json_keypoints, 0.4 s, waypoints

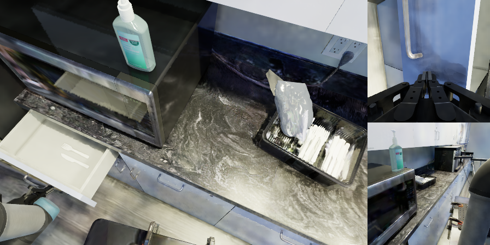R 247 512 90, 75 -16 -65, 63 -13 76, 1. Camera 158 -32 984, 48 11 -87, 23 -97 0
{"arm": {"points": [157.8, 531.3, 167.9, 240.6, 513.5, 82.1, 254.0, 510.7, 98.2]}}

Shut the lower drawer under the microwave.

{"arm": {"points": [177.6, 528.5, 167.3, 260.8, 511.0, 82.1, 273.6, 508.2, 97.5]}}
